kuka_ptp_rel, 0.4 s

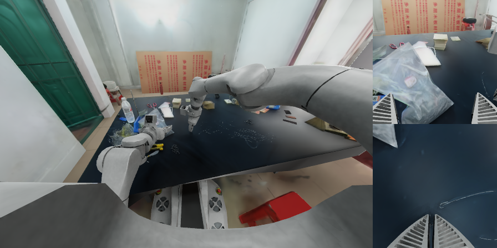R joints 8 7 -130 -36 75 -47 37, 416 -13 29, 24 7 -97, 90 -40 19, 5. L joints 102 -2 8 -149 2 67 5, 299 182 151, 91 -2 -42, -2 -100 0, 119. Base. Camera -234 26 559, 81 0 -59, 0 -100 1

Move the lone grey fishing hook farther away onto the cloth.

R: PTP_REL {A1 -0.64, A2 1.03, A3 -1.51, A4 1.70, A5 0.77, A6 0.96, A7 0.61}
R: GRIP(0.0)
